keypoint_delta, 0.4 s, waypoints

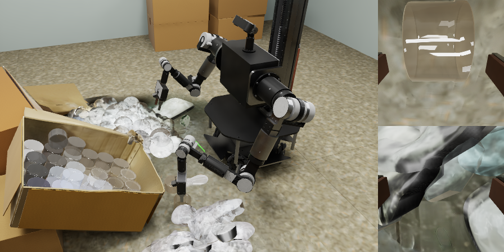R -218 1192 1990, -26 96 -9, -33 0 94, 74. L -35 1273 1232, 0 100 7, 3 -7 100, 74. Camera 1391, 0 56 83, 100 0 0

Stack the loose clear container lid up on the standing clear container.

L499530503500500498500499498
